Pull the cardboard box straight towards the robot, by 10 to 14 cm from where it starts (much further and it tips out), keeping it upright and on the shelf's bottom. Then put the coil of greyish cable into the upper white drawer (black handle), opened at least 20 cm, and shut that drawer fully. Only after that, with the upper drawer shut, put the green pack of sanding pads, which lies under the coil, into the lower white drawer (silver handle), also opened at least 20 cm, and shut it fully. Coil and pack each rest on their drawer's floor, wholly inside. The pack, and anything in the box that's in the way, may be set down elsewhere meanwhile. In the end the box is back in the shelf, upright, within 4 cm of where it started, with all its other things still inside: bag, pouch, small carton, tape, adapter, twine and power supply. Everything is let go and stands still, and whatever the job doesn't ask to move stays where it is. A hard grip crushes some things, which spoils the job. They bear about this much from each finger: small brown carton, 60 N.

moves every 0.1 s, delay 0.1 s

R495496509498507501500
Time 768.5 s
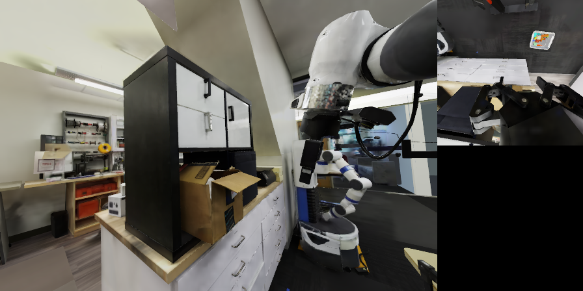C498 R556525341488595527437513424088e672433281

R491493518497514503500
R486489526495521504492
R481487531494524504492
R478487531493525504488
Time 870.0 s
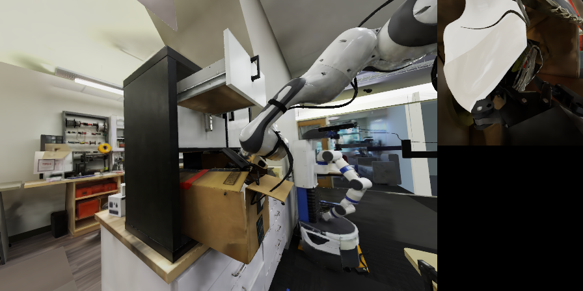C498 R507548411450582527450447569078e612443325

R501500499500500500460
R501500499500500500460
R501500499500500500460
R501500499500500500460
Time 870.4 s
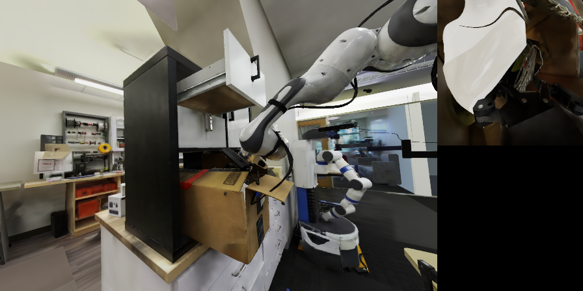C498 R507548411450582528451447569070e612443325

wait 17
R503493499501500501490
R505486499501500503490
R506478498502500504490
R508472497502500504490
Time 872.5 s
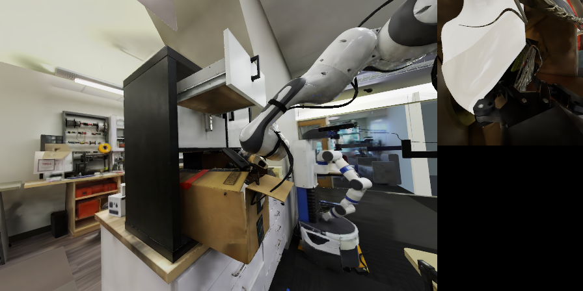C498 R507547411449581529451445568069e612443325

R510467497502500504490
R511465498502500505490
R514462499504499505490
R516460499505499505490
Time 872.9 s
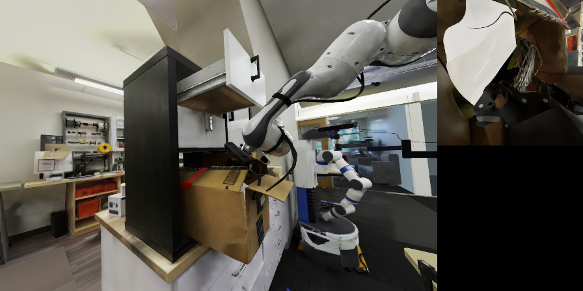C498 R509541411447578532454441567068e616440323

R518458500506500505490
R519456499507500505490
R521455498506500505490
R522454496506499504490
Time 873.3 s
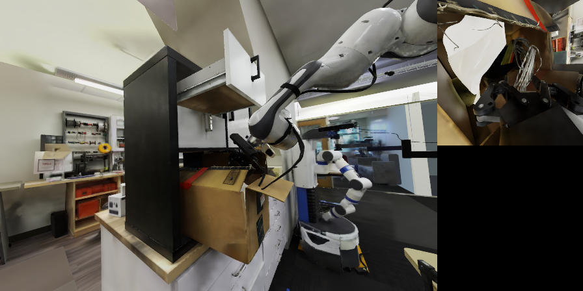C498 R513532412444574537457436563068e621437321

R525453493505499503490
R527451492506499503490
R530448492505500503460
R531445493506500503460
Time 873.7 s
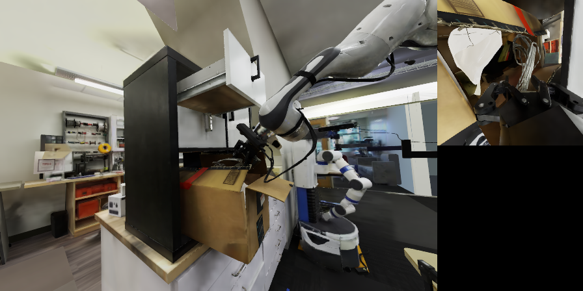C498 R518521411441570540458431559065e630433317

R524455496504501503460
R518468498502501502460
R510480499501501501460
R504488501
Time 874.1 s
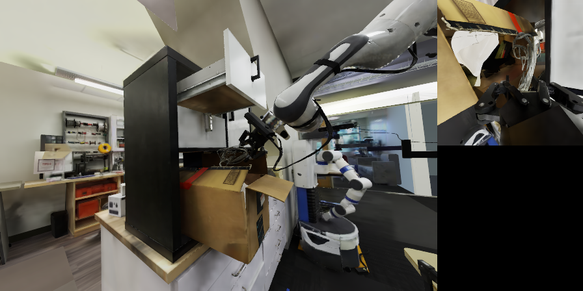C498 R525510409439567543459428556062e641430312

R502492502
R501492502
R501492502
R501492501
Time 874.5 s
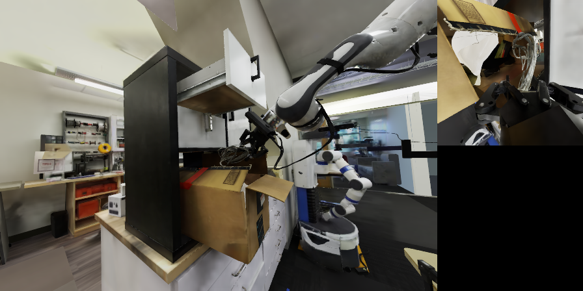C498 R526509409440567543460428556062e642429312

R500493501
R500495500
R499497500
hold
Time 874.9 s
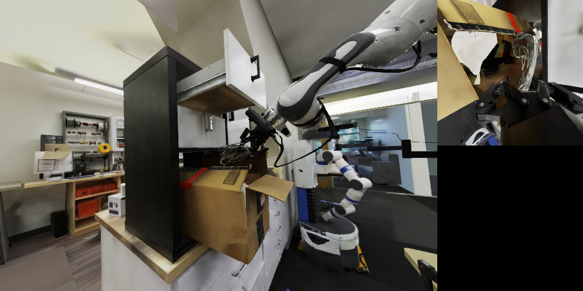C498 R526508409440567543460428556062e643429311

hold
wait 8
R508495491
R517489480499500498490
R526485471498499497490
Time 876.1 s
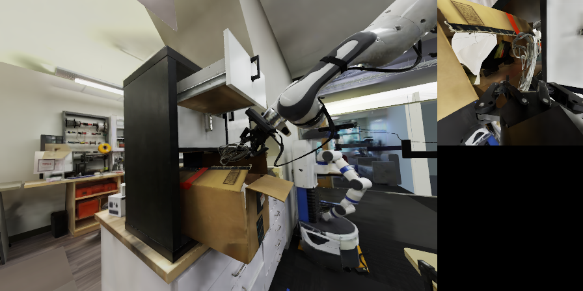C498 R526507408440567543460428556061e644429310

R535481463497499497490
R542479458497499497490
R543480456497499497490
R543482456497500497490
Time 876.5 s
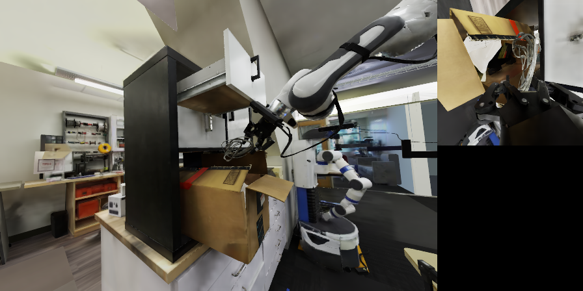C498 R532501401442570541457430557061e652428304

R542483456498500497490
R541484457498500497490
R545480452497500496490
R548474447497500496490
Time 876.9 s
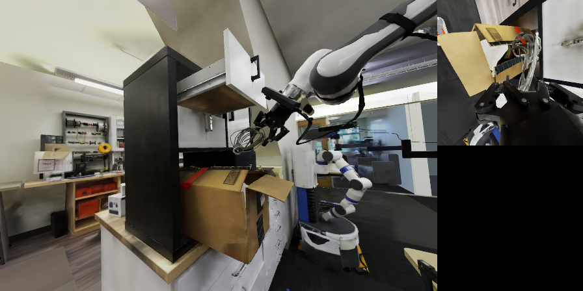C498 R541494390444573540455433559061e665430292

R549466442497500496490
R550462440497500496490
R548458442498500496490
R545456446498499497490
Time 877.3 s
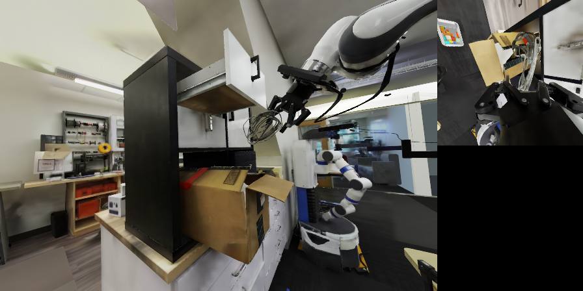C498 R554482376448577537451438561061e679437278

R539450453499499497490
R533444460499498498490
R526437466500498498490
R521433471500497498490
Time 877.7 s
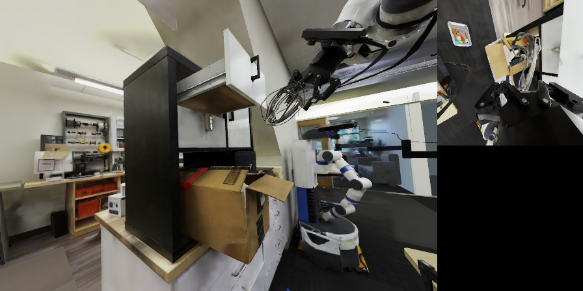C498 R565469363450579536449440562061e690446268

R517430474500497498490
R514429477500496498490
R508427482501496498490
R503427487501495499490
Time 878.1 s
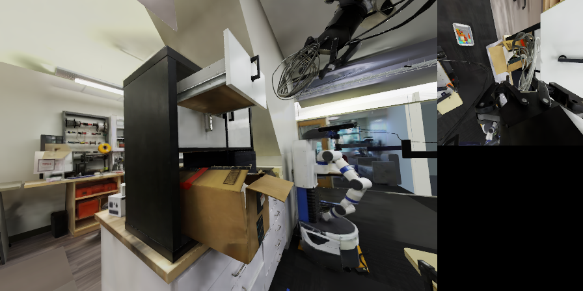C498 R574445354451579536448440560061e692448266

R493425495502495500490
R485425502503494500490
R478424508503493500490
R475424512504492500490
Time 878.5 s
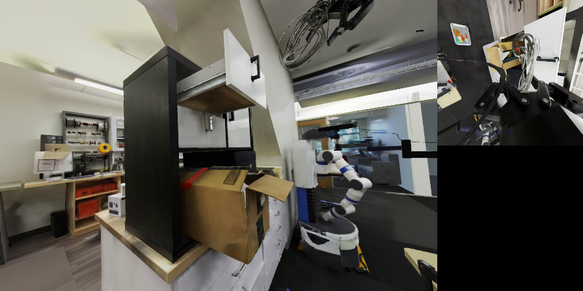C498 R578422350448576539449436557061e689445268

R469427517504490500490
R466431521505488500490
R457441529505484500490
R451450536505480500490
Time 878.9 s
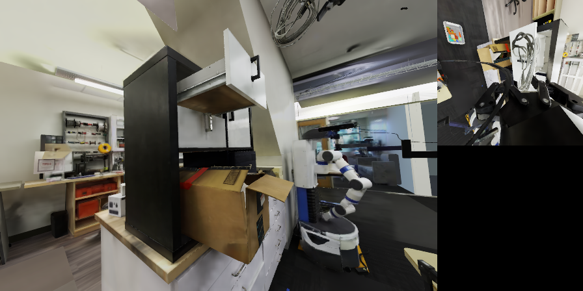C498 R573401353445572541448431550061e679437276

R446464538503478500490
R443475534502477500490
R441482529501476501490
R451487517500480501490
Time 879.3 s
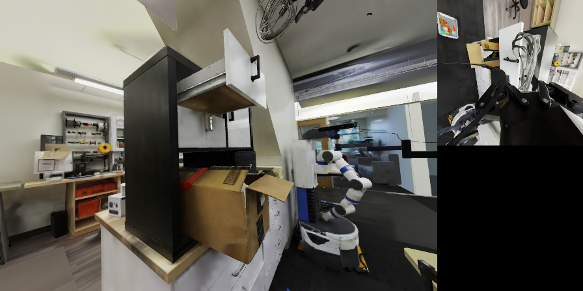C498 R564390366440570538441429539061e668431289

R452489515500481502490
R451491515500481503490
R448492518501479504490
R456494513500483504490
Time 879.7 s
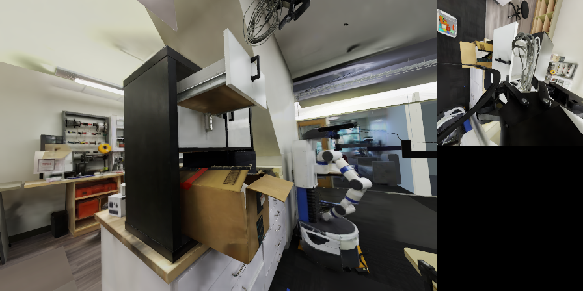C498 R554388373436570532437428530061e660429298

R453497516501484505490
R449499517501484507490
R445501521501483509490
R454501515501486507490
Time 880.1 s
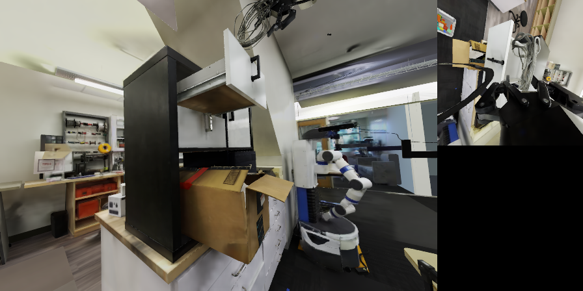C498 R546388380431568526436426523061e653428304

R453502517501486507490
R451501517501486508490
R446502521502485510490
R455501516501488508490
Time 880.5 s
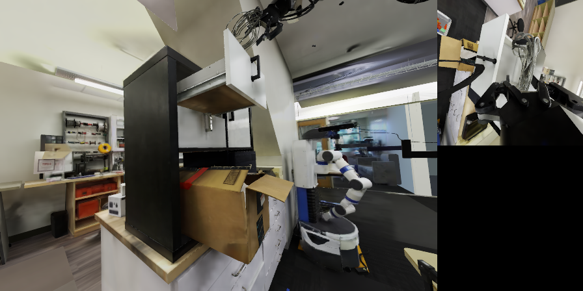C498 R537390387426564520438423517060e648429310

R453503518502488508490
R451502518502487509490
R447502522502486510490
R448512523502486508490
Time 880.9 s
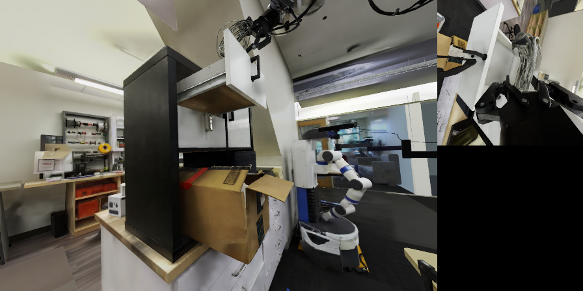C498 R529392393422561516441420512060e643430314

R450522524502486505490
R458519518502488504490
R465524512501489501490
R470529507500488499490
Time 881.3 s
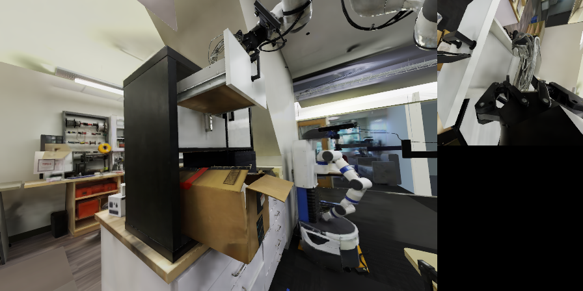C498 R519399401419558508442419506060e635433322

R476524501500489499490
R476529502500488499490
R476533502500488498490
R477528501499489499490
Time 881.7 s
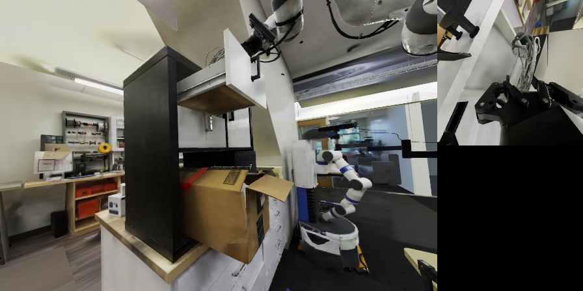C498 R515408404422563503437422502060e631435325

R478527500499491499490
R480526498499492499490
R482518495500493501490
R485518494500494500490
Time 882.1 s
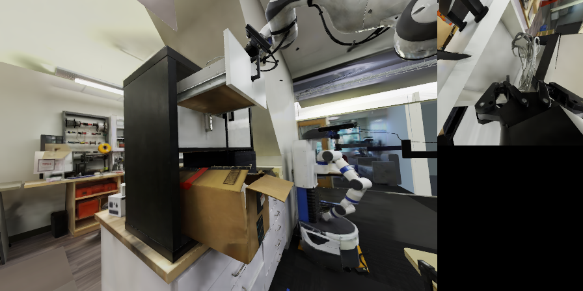C498 R513416405425566500434425500060e629436327

R486519493500494500490
R487521493500495499490
R487519492500495500490
R487518492500495500490
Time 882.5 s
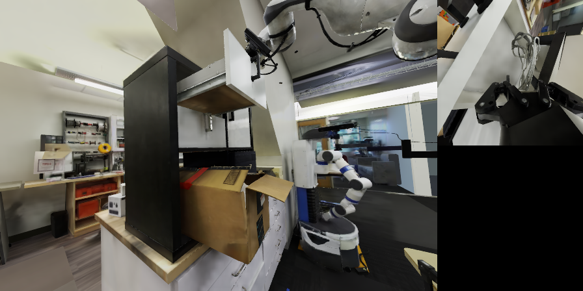C498 R512420406426567499433426499060e628436328

R487517492501496500490
R487516491501496500490
R487516491501496499490
R487516491501496500490
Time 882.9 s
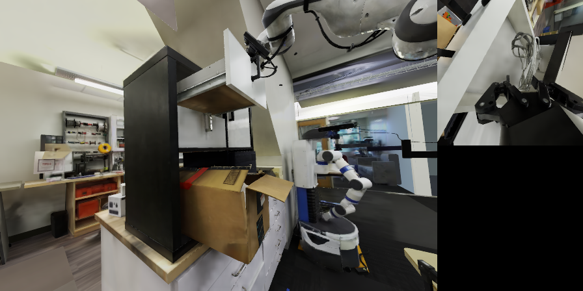C498 R512424406428569498431428499060e628436328

R488515491501496500490
R488513492502496500490
R488510492502496501490
R488507491502496502490
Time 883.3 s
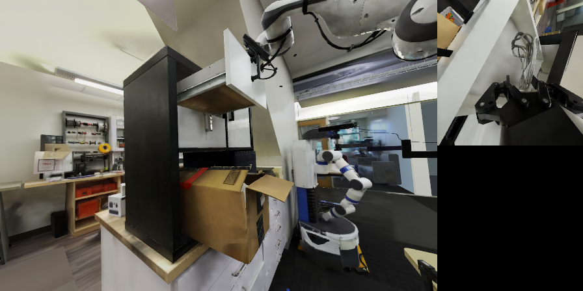C498 R512426406429570498430429499060e628436327

R488506491501496502490
R489506491501496502490
R489506491501496502490
R490505491501497502490
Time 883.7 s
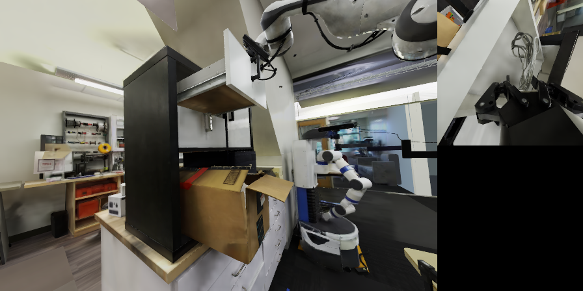C498 R511427406429570498430429498060e628436327

R493503493
R498501495
R502498497
R503497498
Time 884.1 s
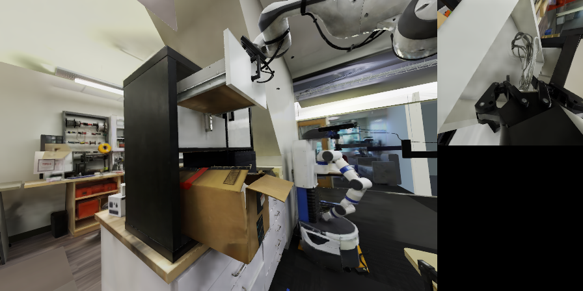C498 R508429405429570497430429496060e627436326

R502497499
hold
hold
R498500501
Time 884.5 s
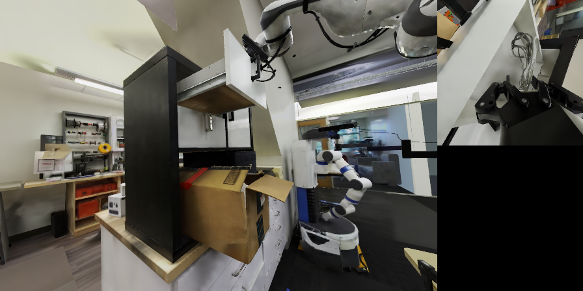C498 R509428404428570497430428496060e629435326

R498500501
R499500502
R499500502
R499500502
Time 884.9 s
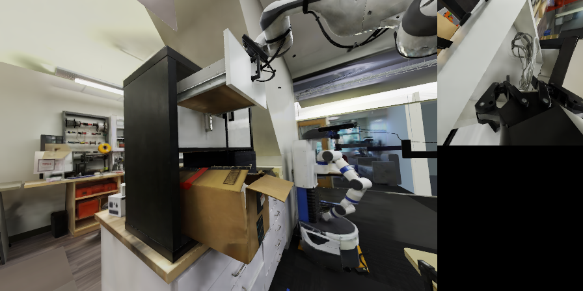C498 R509428404428569496431428496060e629435326

R499500502
R499500502
R499500502
R499500502
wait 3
R497503501499503497490
R495506501499505494490
R493508501498508491490
R492509500498510488490
R493507500500509489490
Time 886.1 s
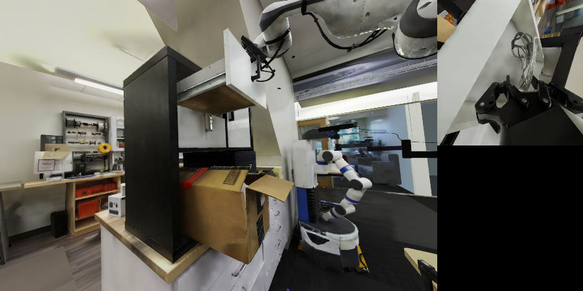C498 R509430404430571497429430500060e628436326

R495503501501507492490
R498502502501505494521
R501503503501504495521
R503503502501503495521
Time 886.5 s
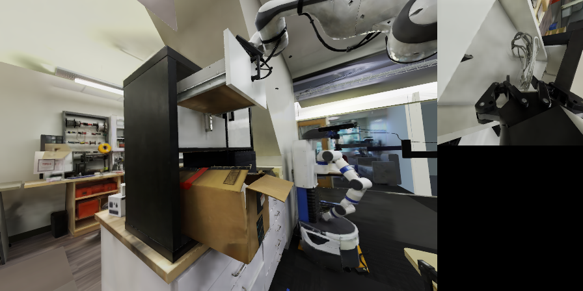C498 R506431403433574498426433503064e625437328

R503504502502503495513
R506500502502502495500
R509497502502500495500
R512493502502498495500
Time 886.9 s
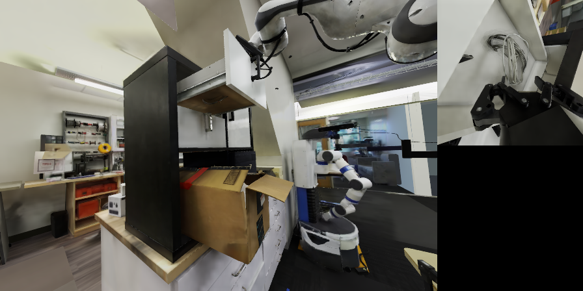C498 R506431403433574498426433503081e625438328

R514490504502496496500
R511482507501497501500
R507474508501498507500
R504468508500499511492
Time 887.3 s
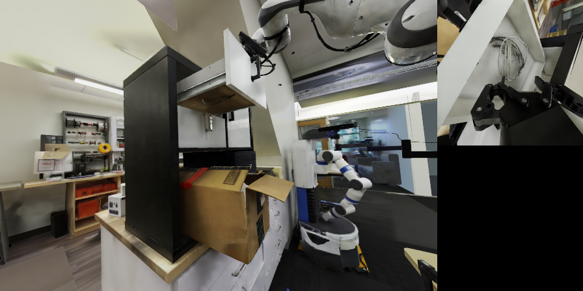C498 R510427403433574497426433500081e624438329

R503465507500501513492
R503466502500508509492
R505468495500514505500
R507470487499520501500
